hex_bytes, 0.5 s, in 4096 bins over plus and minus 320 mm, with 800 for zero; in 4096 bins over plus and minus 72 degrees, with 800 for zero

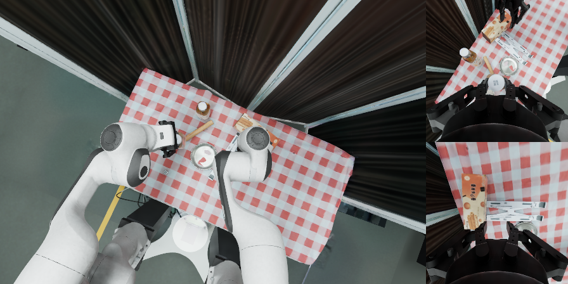R 132 980 41, 0 100 0, -55 0 -84, 49. L -148 870 52, 33 94 4, 13 0 -99, 38. Camera 1143, 0 100 5, 100 0 0

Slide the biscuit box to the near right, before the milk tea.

6035FE9408007FA86B6C6800800800800800800FFF
